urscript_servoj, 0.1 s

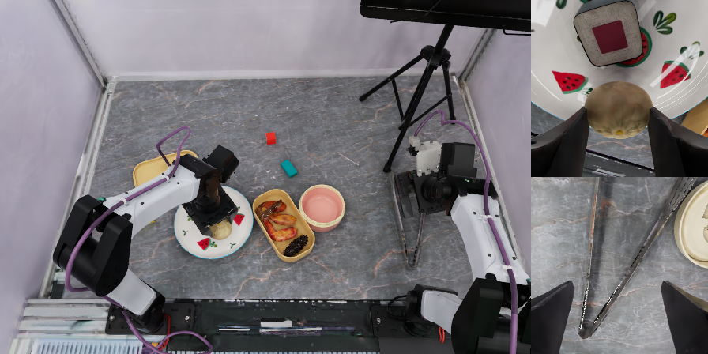R joints -9 66 46 -40 -7 -20, 254 -330 99, 50 5 -87, 22 -97 7, 84. L joints -32 90 57 -54 -7 -68, 215 156 54, 12 8 -99, 60 -80 1, 50. Camera -169 7 969, 49 3 -87, 1 -100 -3
servoj([-0.1528, 1.1603, 0.7959, -0.7007, -0.1216, -0.3516]) # right
rq_move(0) # right
servoj([-0.5603, 1.5695, 1.0029, -0.9454, -0.1282, -1.1944]) # left
rq_move(102) # left

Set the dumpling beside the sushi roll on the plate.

servoj([-0.5656, 1.6099, 0.9837, -0.8700, -0.1355, -1.1992]) # left
rq_move(229) # left
